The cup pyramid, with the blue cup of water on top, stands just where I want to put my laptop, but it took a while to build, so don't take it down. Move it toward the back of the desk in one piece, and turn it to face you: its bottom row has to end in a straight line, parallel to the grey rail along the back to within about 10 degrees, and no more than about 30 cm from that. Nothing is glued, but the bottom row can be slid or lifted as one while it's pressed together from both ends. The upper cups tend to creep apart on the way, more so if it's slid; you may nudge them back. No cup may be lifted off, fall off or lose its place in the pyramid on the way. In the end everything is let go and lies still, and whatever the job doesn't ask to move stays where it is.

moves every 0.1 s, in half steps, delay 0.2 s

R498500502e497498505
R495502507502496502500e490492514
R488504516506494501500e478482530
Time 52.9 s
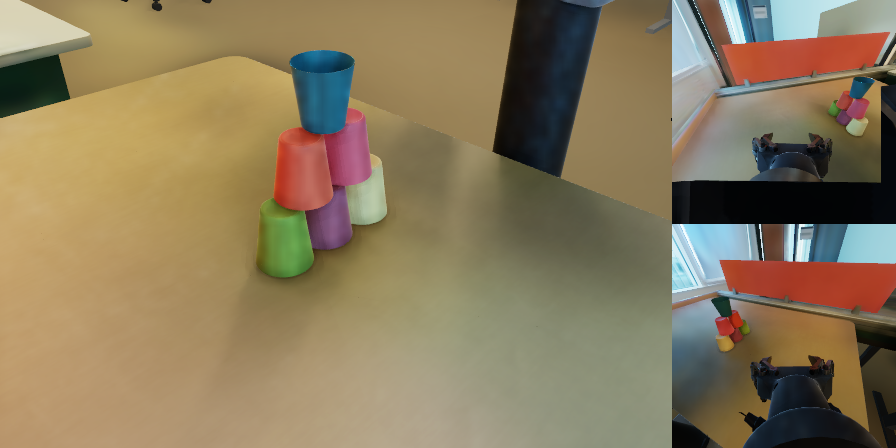C535 R453571520471559424407502538090e563551588 L588567384428554456451507587089e694528487

R482504525510490500500e464470544
R474502530514486502500e452458556
R467502536516484501500e441446564
R463500536519482503500e432434567
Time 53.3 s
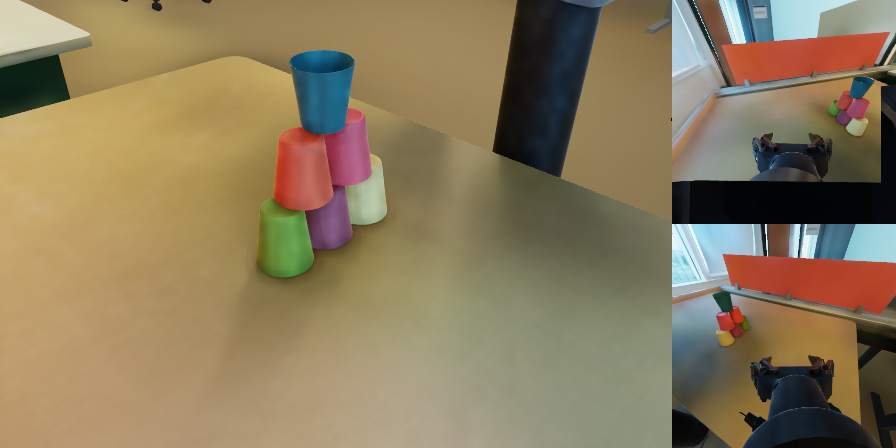C535 R449571524475563426405499531090e557546595 L588567384428554456451507587089e694528487

R457496537521480503500e421420567
R450492532523476502500e407408563
R444488527523474502500e395398555
R442486515523472502500e385390542
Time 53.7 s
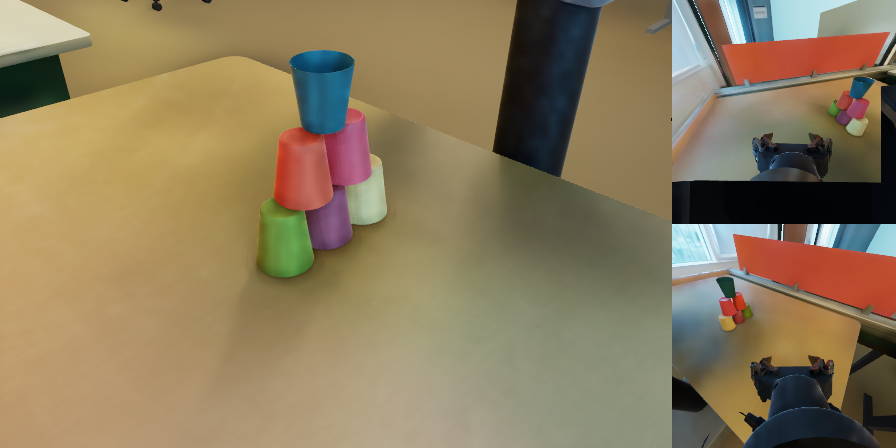C535 R442571532484571432402494517090e543531607 L588567384428554456451507587089e694528487

R438484504524470500500e378384525
R437484488524470500500e369382506
R436482470522468501500e368384484
R440488453520466501500e366388462
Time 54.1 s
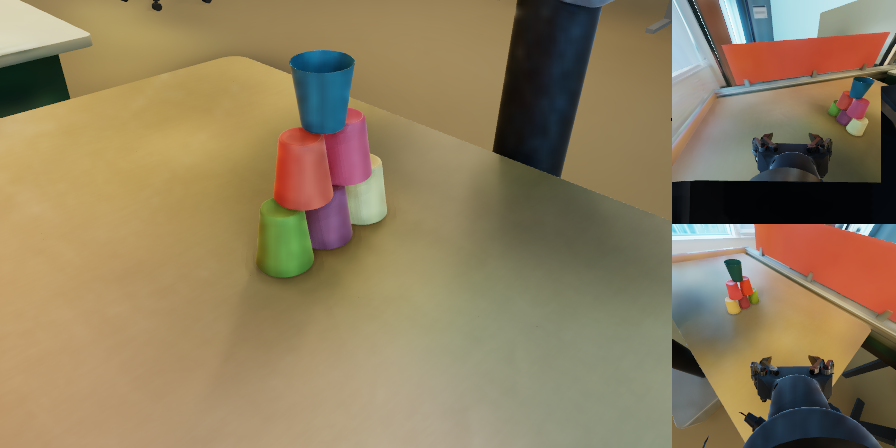C535 R430567533496580441400492496090e520510612 L588567384428554456451507587089e694528487

R443492434520466499500e367396440
R452500414520466499500e370408419
R461506397518464497500e377420402
R472516385514466498500e387436386
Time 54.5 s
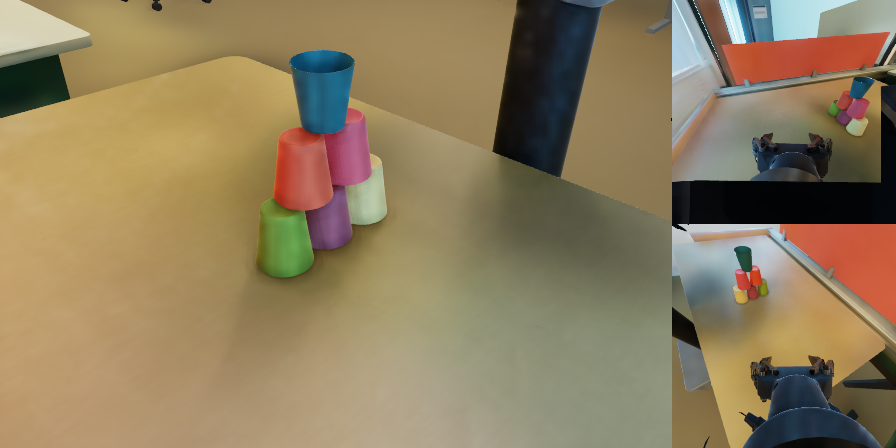C535 R420565523507586450403494475090e498492605 L588567384428554456451507587089e694528487

R486528375512466496500e400454378
R498532371510466496500e413466370
R509536365508468497500e426480366
R524544369507470495500e441494370
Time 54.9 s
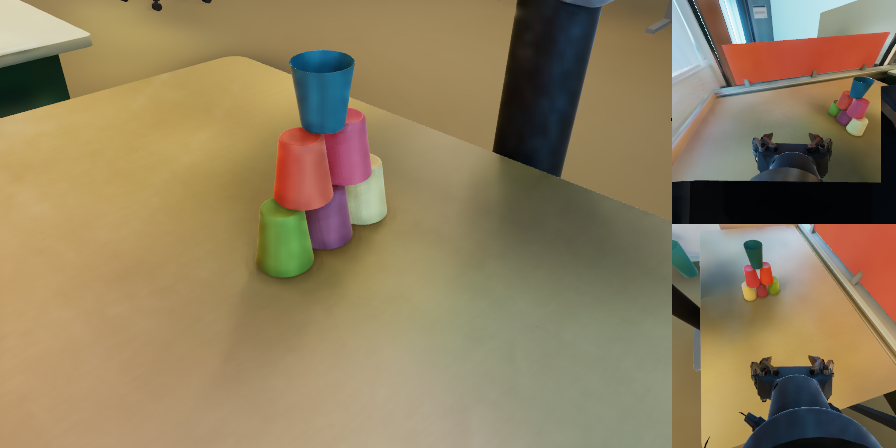C535 R415569497521590461413499450090e475480580 L588567384428554456451507587089e694528487

R533548373505472495500e454504374
R540548382503474493500e465510384
R542544394501478494500e476514397
R541542413501482496500e484516413
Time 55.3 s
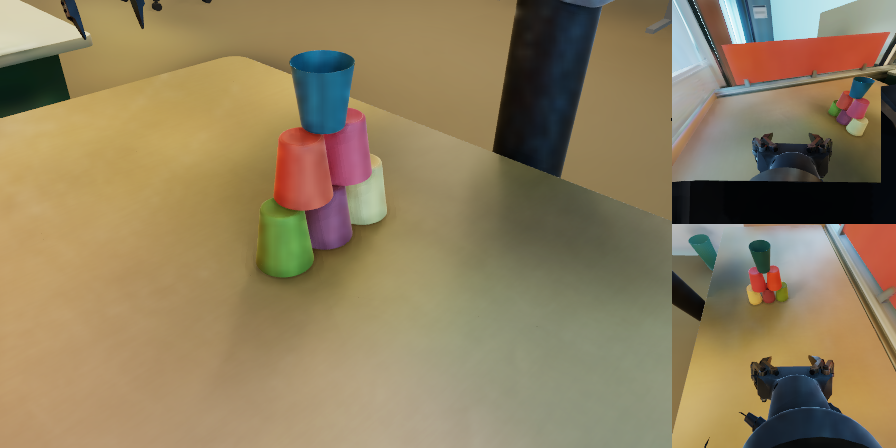C535 R420576476530590467423502436090e466479559 L588567384428554456451507587089e694528487

R537534429501486496500e491516431
R530526447502490498500e496514448
R519516467500494498500e497508470
R508506485e500504486
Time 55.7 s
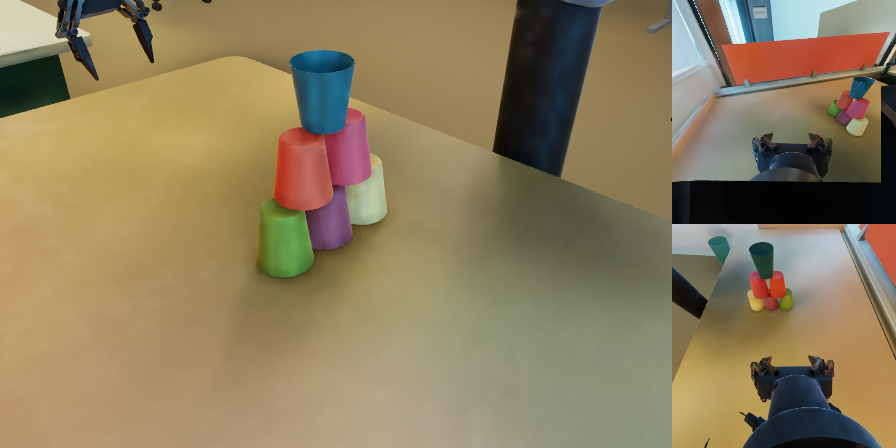C535 R428583458537589472432505427090e462482543 L588567384428554456451507587089e694528487

hold
hold
hold
hold
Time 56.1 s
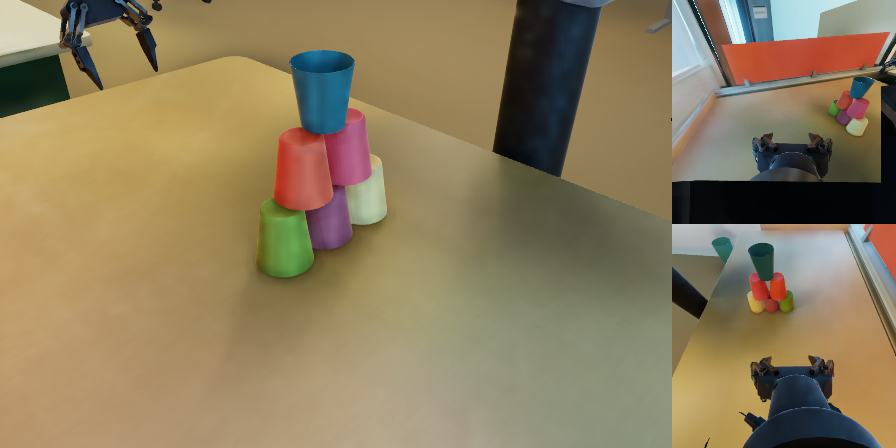C535 R429584457537588472433505426090e462483540 L588567384428554456451507587089e694528486

R510506488500498500492 L484510513500504500500
R521512478500494498492 L466520526500506498500
R534516470497492496495 L451526536502508498500
R537518466497494496500 L444526543502512500500e515492467
R537518464497494496500 L442526544502512500500e518492461
R526510474500494498500e500496476 L465520532502508500500
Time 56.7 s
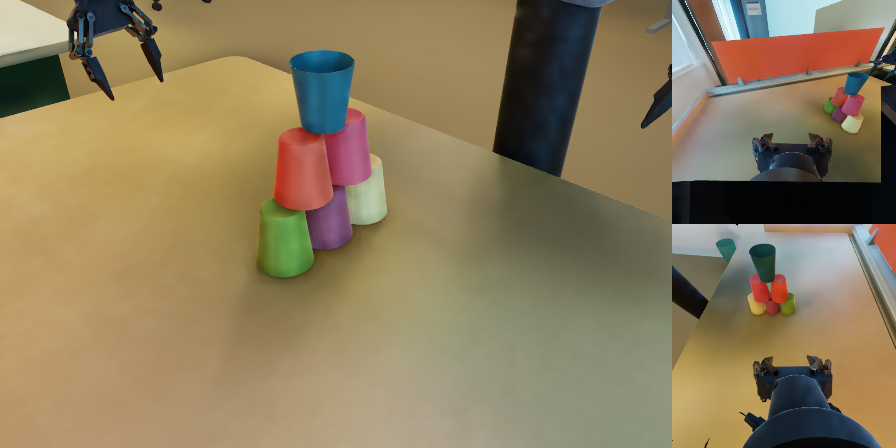C535 R434587452540588472435505424083e462484537 L580572390427555459456508589089e695529484

R526510474500494498500e500496472 L464518530500508500500
R526512472500494498500 L453524534500508498500
R533516464497492496500 L444528541502510500500e503510455
R523514476 L464518528502508500500e510498460
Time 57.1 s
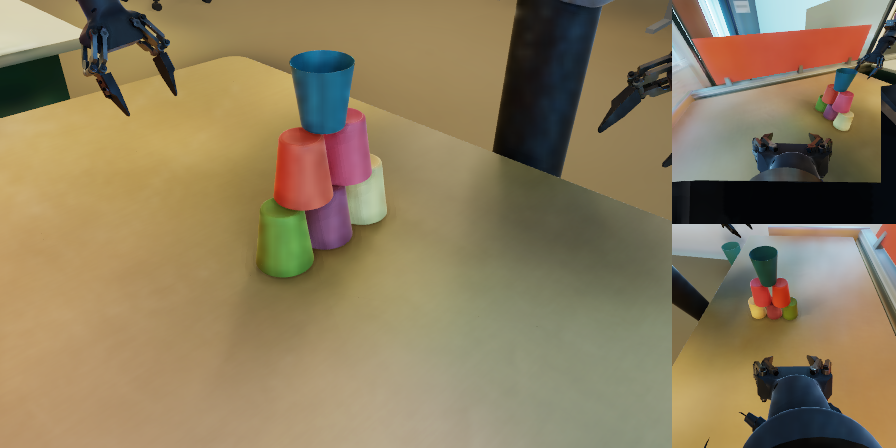C535 R440589446543586473439506421083e462485532 L571577397425556464461508592089e696529478

R523512476500496498500 L466522530502508500500
R528514469498494498500 L455528533500508498500
R536516462497492496500 L446532543502510498500
R526512474 L464520528502506500500e496510462
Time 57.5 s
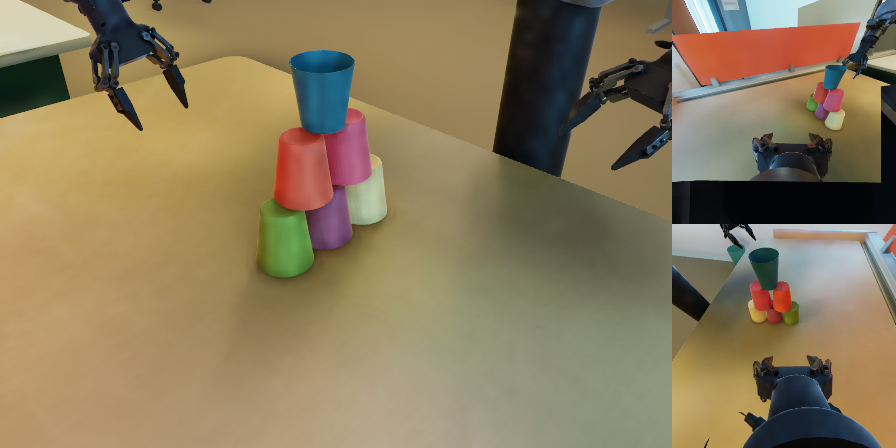C535 R445593441545585474442506419083e462486527 L563582404424556468467508594089e696532471

R524512474500496498500e504498473 L466522526502506500500e495510458
R528514469498494498500e505500467 L455528535500510498500
R533516466498492498500 L448532541502512498500
R523510476 L466522528502508500500
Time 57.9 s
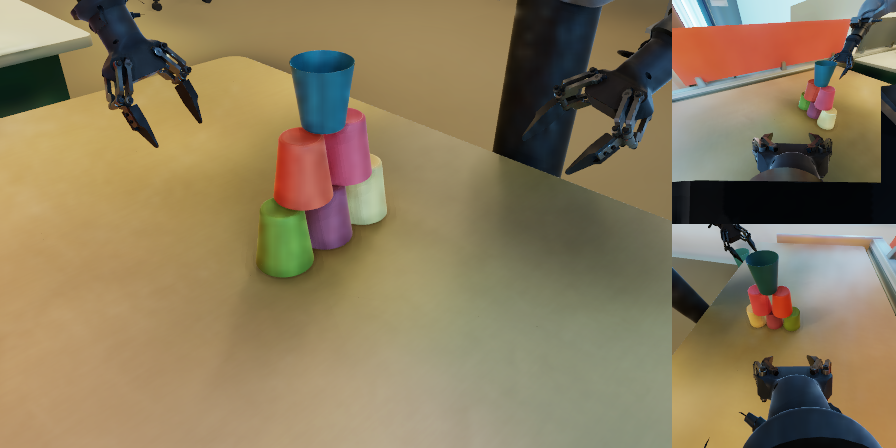C535 R450595436548584475445506417083e463488523 L555586410423557472471507595089e694535465

R523514478500496498500 L466522526500506498500
R528514469497494496500 L455528533500508498500e474528466
R536516462497492496500 L446530541502510500500e467532461
R527512476 L468522525502506498500
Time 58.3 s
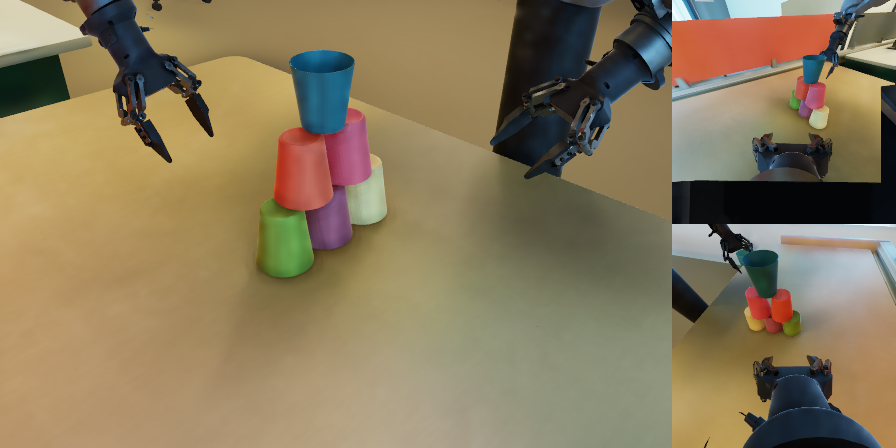C535 R456598430550583475449506414083e464490517 L545591417422558478478507597089e689542460

R527512476500496498500 L468522525502506498500
R528514469499494496500 L455528533500508498500
R536518462497492496500 L448534541502510498500
R526512474 L466522528502506500500e474520474
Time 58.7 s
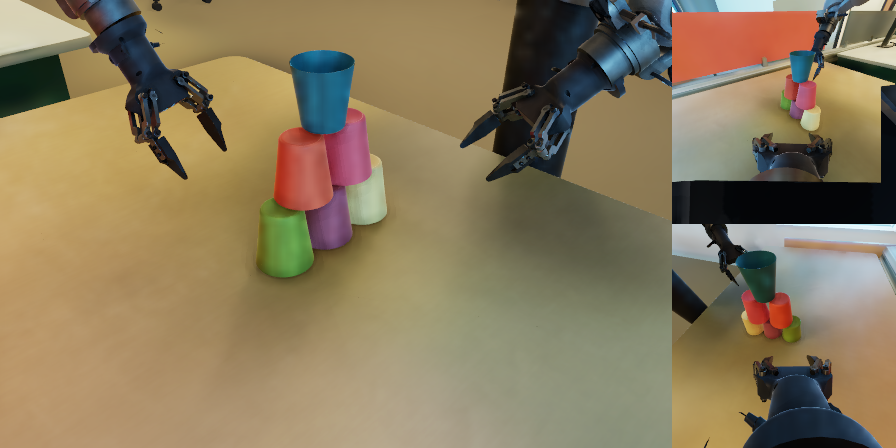C535 R461601424553582477452507413083e466493511 L537596424421559483483507598089e683547455

R525510476500496498500e511504470 L467520523500506498500e474516474
R524512474499494496500e514508463 L462524528500508498500
R527514476500494498500 L460524529502508500500
R523514480500496500500 L469522523502506498500
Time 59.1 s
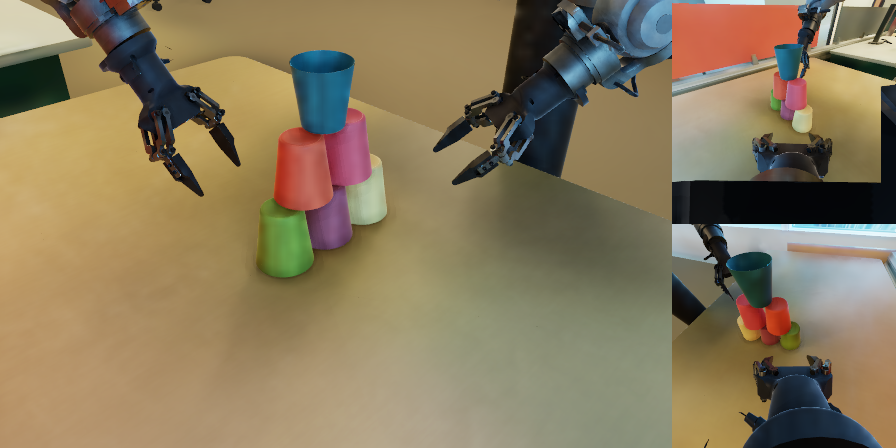C535 R466603419555580478455506411083e469496505 L529601430421560487488506599089e676552451

R516510485 L477516518500504498500
R512508486500498498500 L480512515500504500500
R509506491 L486512512e487506482
R509504491498498500500 L487508510500504500500e489504481
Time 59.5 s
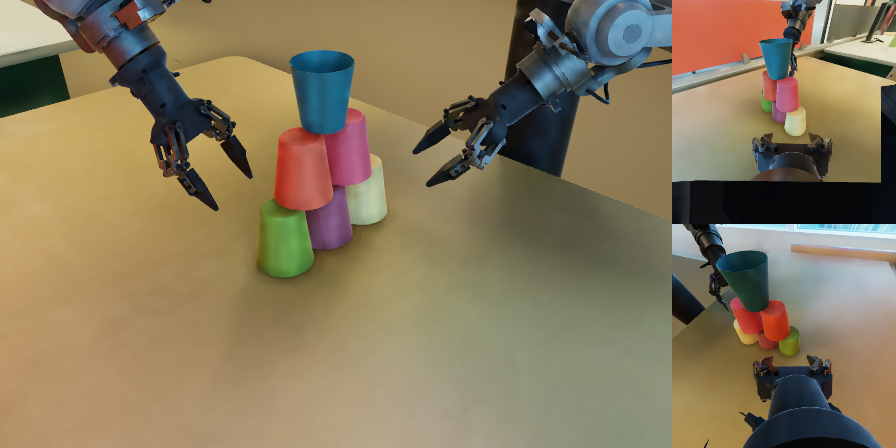C535 R470605415556580479457506410083e471498501 L524604434421560490492506600089e671555450

R509502491 L489508508
R507502495 L490506504
R507502495500498498500 L491506507
R507504495e508504485 L491506507
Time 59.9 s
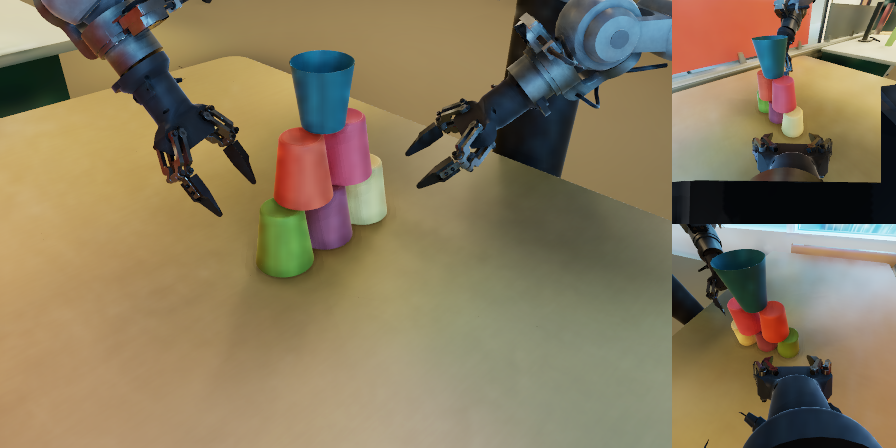C535 R471606414556580479458505409083e472499499 L522605436421560492494505600089e669556448

R507504493 L493506505500502498500e491502479
R504504497 L494504503e494500475
R499498496 L498504500
R498496498 L500504502
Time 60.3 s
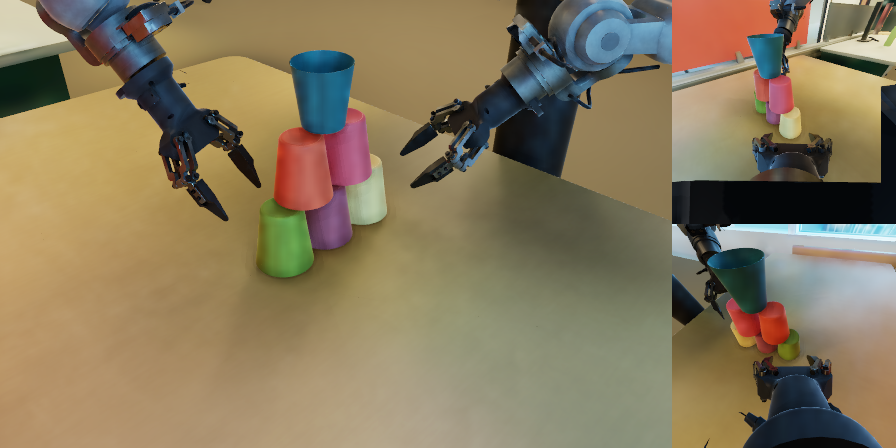C535 R473607413557579479459506409083e473499497 L520606437421561492494506600089e668557447

R498496498
R498498498
hold
hold
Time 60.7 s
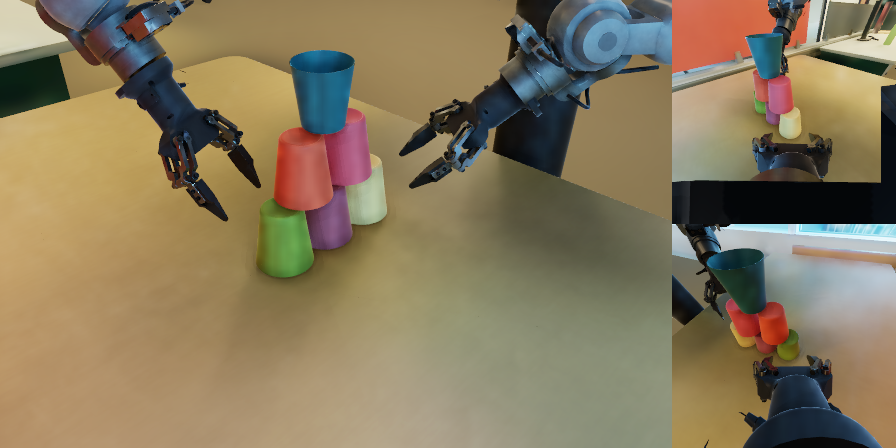C535 R473607413557579479459506409083e473500497 L520606437421561492495506600089e666557446

R519520491500496500500 L478518499500498500500
R538542482500494500500 L455536499500494500500
R542544485502494500500 L458532501
R537540490502492500500 L466528501500496500500
R527536490500494500500 L467526497500494500500
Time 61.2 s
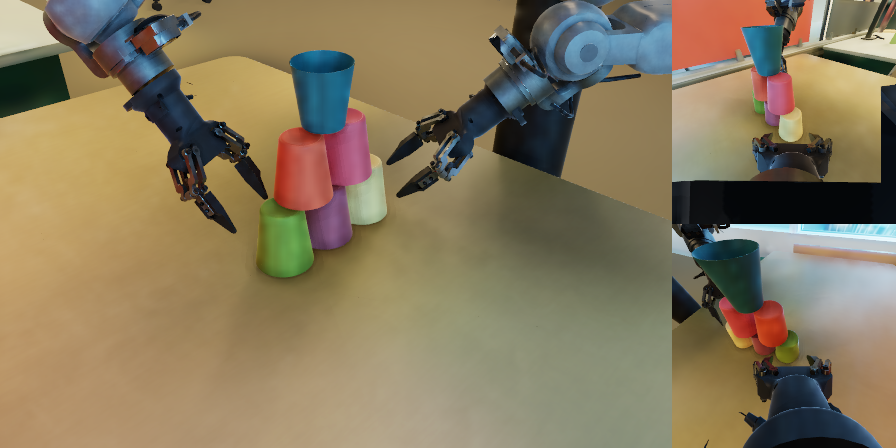C535 R478612410558579481461506408083e476503494 L514611437421561491492505600089e661560448

R527536494500494500500 L470526501
R524528496 L475520498500496500500e477508494
R517522495 L479516497e480506491
R514520496502496500500 L482512501498498500500
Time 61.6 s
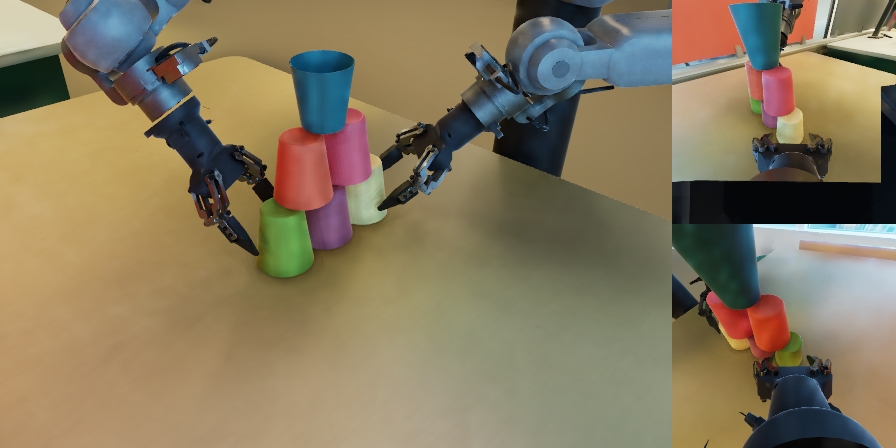C535 R482618408558579482464505407083e480508490 L508616436422561487488505599089e655563449

R512518498e518522487 L486510498
R513514494 L488506500500498502500
R512510498 L489506498
R508510501500498500500 L492506499e492500485
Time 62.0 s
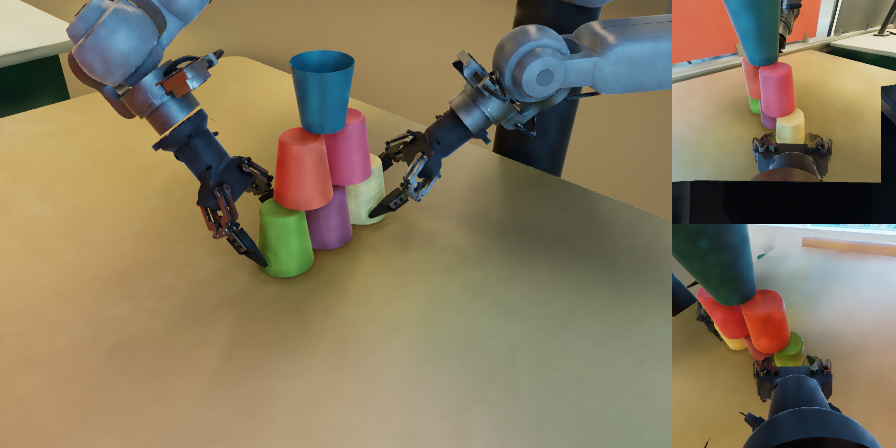C535 R484621408559579484466506406083e482511487 L505618437422561486487506599089e652564448

R508510501 L491504497e493500481
R510512500 L491506497500498500500
R506510501 L494504499
R504506501 L494500503
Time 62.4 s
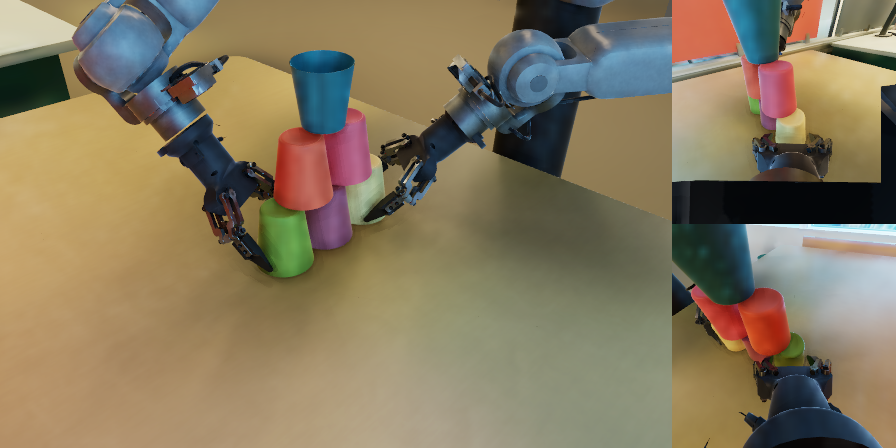C535 R485622407559579484466506406083e483512487 L504620436422561485486506599089e651564447

R502504502 Le498498488
Le500498488
hold
hold
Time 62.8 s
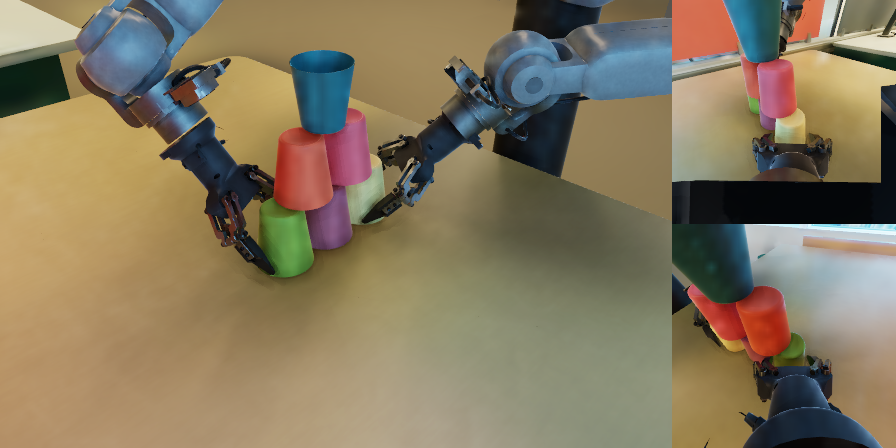C535 R486623407559579484466506406083e484513487 L503620436422561485485505599089e650564447

hold
hold
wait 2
R500500502500498500474 L502502498500500500468
R501500504500498500474 L502502498500500500468
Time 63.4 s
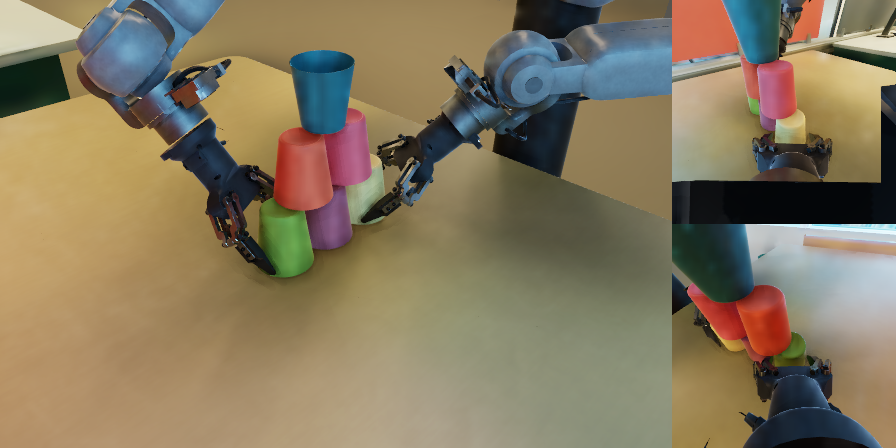C535 R486623407559579484467506406083e484513486 L503620436422561485485505599089e650564446

R502500500500500500483 L502500498500500500478
R502500500500500500485 L500500500500500500485
R499504506500500500485 L501504496500500500485
R500508512500500500485 L503506493500500500485
